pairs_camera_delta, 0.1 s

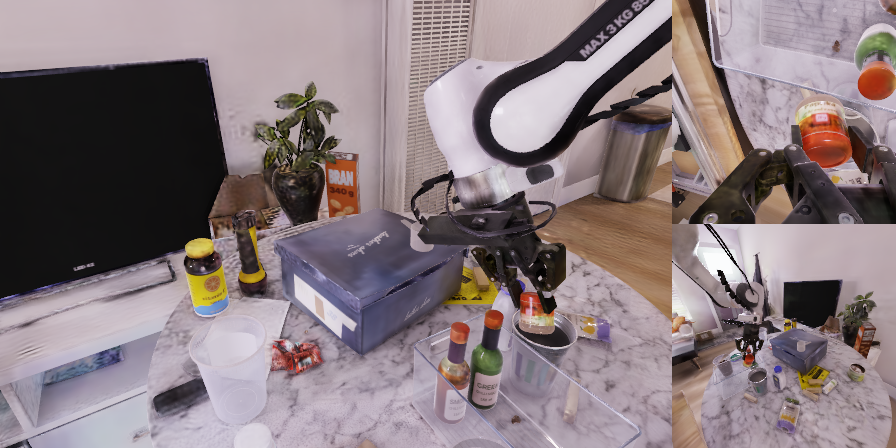R 286 112 598, 42 89 19, -47 3 88, 45. Camera 577, -3 -89 -45

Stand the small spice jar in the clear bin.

position x=-6 y=+21 z=-46 rotation rx=+12.8 ry=+0.0 rz=+1.3 grip=-40
